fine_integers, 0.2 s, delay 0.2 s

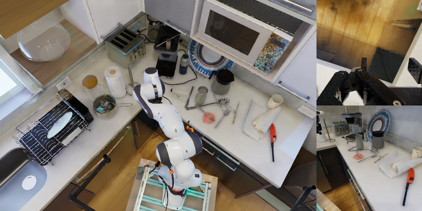R 291 -435 195, -1 8 -100, 100 -10 -2, 67. Camera 56 276 1502, 13 -48 -87, -97 -25 0
29086,-43542,19545,-22743,-20659,-745,6696

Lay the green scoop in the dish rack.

44554,-42705,18600,-25097,-17269,-3375,6015
